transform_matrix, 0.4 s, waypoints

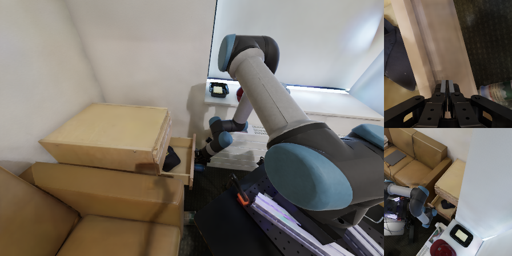R 488 50 -224, 40 29 -87, -71 -50 -49, 1. Camera 73 411 500, 62 -45 -64, -55 -83 5
matrix: 0.580 -0.711 0.398 0.488 -0.815 -0.504 0.286 0.050 -0.003 -0.490 -0.871 -0.224; gripper: 0.001

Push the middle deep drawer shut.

matrix: 0.610 -0.674 0.416 0.506 -0.792 -0.511 0.333 0.079 -0.012 -0.533 -0.846 -0.227; gripper: 0.000
